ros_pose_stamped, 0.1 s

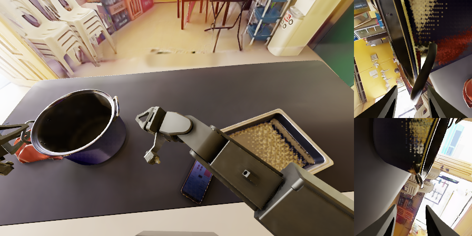R 549 89 201, 42 82 -38, -6 45 89, 38. L 531 478 179, 79 -50 -35, -15 39 -91, 39. Camera 322 -28 564, 55 3 -84, 0 -100 -3
right_pose: {position: {x: 0.5489, y: 0.0885, z: 0.2008}, orientation: {x: 0.088, y: 0.827, z: 0.518, w: 0.197}}
right_gripper: {position: 0.0380}
left_pose: {position: {x: 0.5307, y: 0.4781, z: 0.1790}, orientation: {x: -0.302, y: 0.765, z: -0.460, w: 0.334}}
left_gripper: {position: 0.0389}

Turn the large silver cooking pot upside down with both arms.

right_pose: {position: {x: 0.5489, y: 0.0886, z: 0.2009}, orientation: {x: 0.088, y: 0.827, z: 0.519, w: 0.197}}
right_gripper: {position: 0.0372}
left_pose: {position: {x: 0.5325, y: 0.4827, z: 0.1800}, orientation: {x: -0.308, y: 0.763, z: -0.457, w: 0.338}}
left_gripper: {position: 0.0257}
